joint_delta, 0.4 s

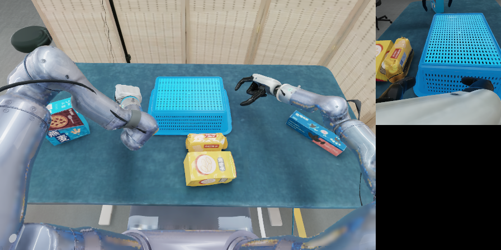R joints 35 -101 82 -51 115 27 -200, 539 -176 133, -15 86 -50, 99 14 -6, 73, tips -7 85 129, -16 144 142, -21 81 86, -34 82 69, -52 82 66. L joints -85 -89 -4 -91 154 -83 -128, 477 221 107, 6 10 -99, 97 21 8, 95, tips -5 71 138, 6 154 143, 16 75 90, 28 82 72, 46 81 66. Camera -4 -2 704, 58 2 -82, 4 -100 0

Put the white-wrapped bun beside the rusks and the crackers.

R500500500500500500500508t500500500i500500500 L558546517585516664539506t500500500i500500500
